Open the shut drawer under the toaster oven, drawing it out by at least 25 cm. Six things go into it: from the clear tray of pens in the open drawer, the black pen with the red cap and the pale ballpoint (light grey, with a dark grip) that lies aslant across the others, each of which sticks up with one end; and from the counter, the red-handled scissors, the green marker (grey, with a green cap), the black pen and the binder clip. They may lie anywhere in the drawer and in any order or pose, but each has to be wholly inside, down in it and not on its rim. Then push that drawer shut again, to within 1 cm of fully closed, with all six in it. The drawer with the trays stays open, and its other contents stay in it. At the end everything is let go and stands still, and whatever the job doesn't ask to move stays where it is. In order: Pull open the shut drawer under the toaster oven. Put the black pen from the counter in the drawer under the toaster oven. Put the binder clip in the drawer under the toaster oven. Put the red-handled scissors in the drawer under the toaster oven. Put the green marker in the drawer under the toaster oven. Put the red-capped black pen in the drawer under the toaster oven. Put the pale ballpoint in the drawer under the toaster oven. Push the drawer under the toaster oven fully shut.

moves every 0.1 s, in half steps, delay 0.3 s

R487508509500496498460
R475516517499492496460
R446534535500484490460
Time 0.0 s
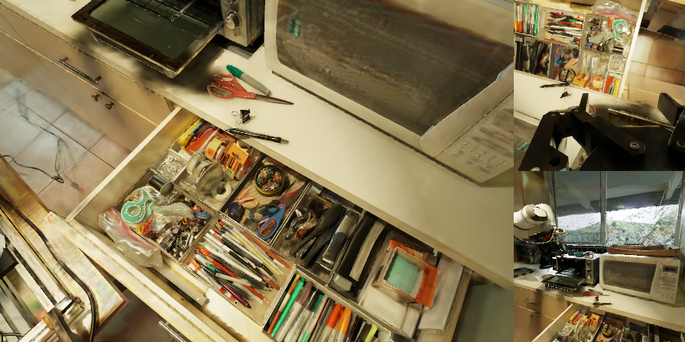C564 R434558348516596478410524537088e344489272

R422548550501476485460
R394562561500470480465
R378570566501466475474
R371574568501462471483
R369576568502460471493
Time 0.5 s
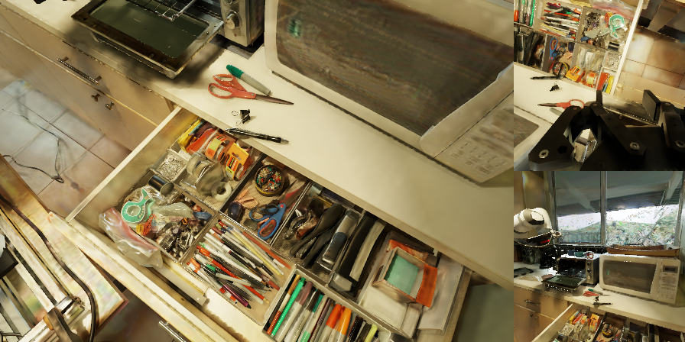C564 R426564355520596479408526528051e343489271

R373578568502460471500
R377580569502460471500
R383584570503460473500
R388590575503460473500
R393598580503460475500
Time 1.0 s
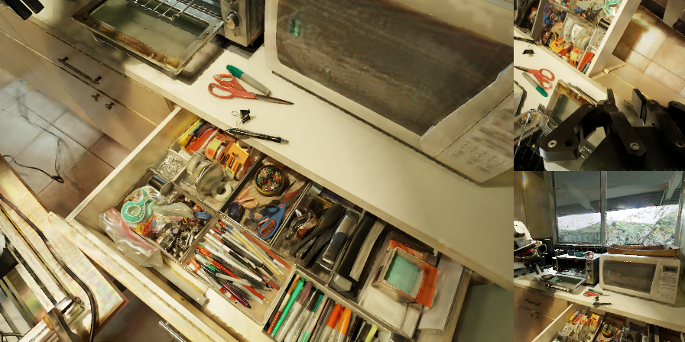C564 R398581372540591487409541501030e338490270

R394606586501460475500
R397616587500460478500
R398622591500460478500
R402630594500460480500
R403634600500460482500
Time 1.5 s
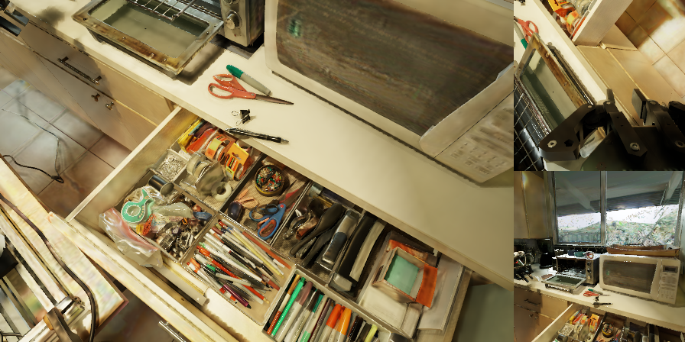C564 R376598386558582501420556478030e339490279

R406640604501462484500
R410646605501464484500
R416652604499464482500
R420656603498464480500
R432648593499470482500
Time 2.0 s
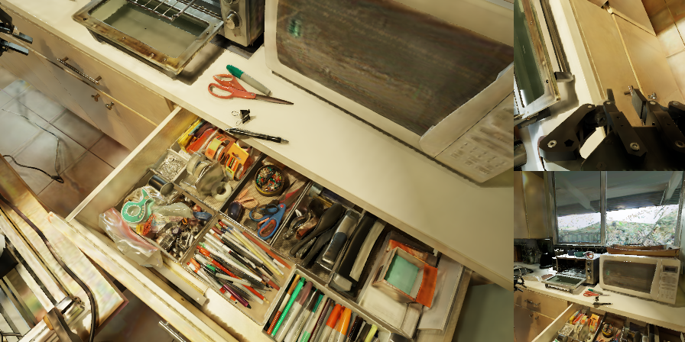C564 R359622400567572520440567457030e347495305

R443636584501474484500
R460604569501480485500
R472574556502486489500
R484538542504492491500
R494512532505498495500
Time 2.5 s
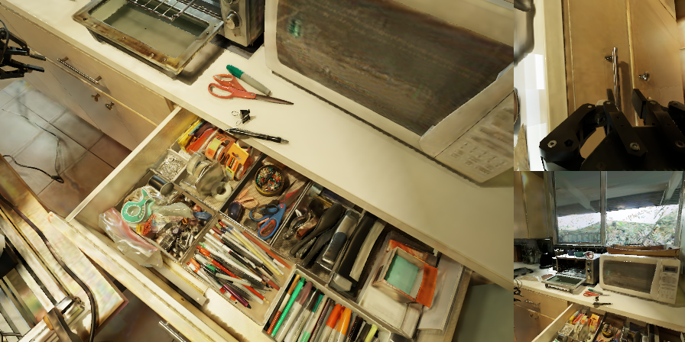C564 R347645412568566532457571445030e353509331

R499498525505500495500
R502492520505500495500
R501492516505500495500
R501494514
R500498510
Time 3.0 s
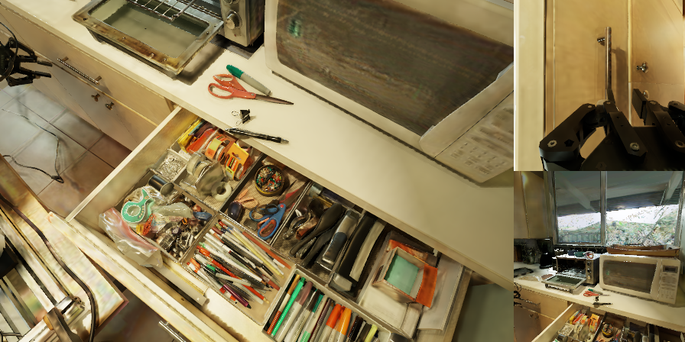C564 R344653416568565535461572443030e353517340

R499500506
R501502504
hold
hold
hold
